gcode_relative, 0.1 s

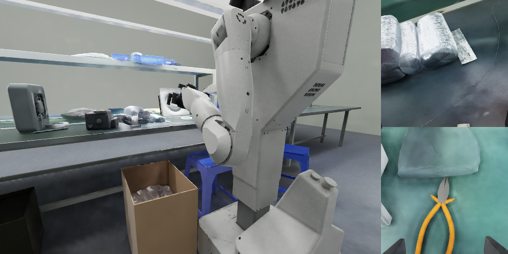R 935 -203 81, 68 13 -72, 13 -99 -5, 57. L 443 259 144, 94 3 -35, -8 -95 -30, 90. Camera -498 652 206, 86 -47 -20, -48 -88 0

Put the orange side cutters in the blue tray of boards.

T1 G91 G1 X9.0 Y-2.1 Z-11.7 A-0.3 B-0.1 C-0.2 S59.0
T2 G91 G1 X0.0 Y0.0 Z0.0 A0.0 B0.0 C0.0 S89.4
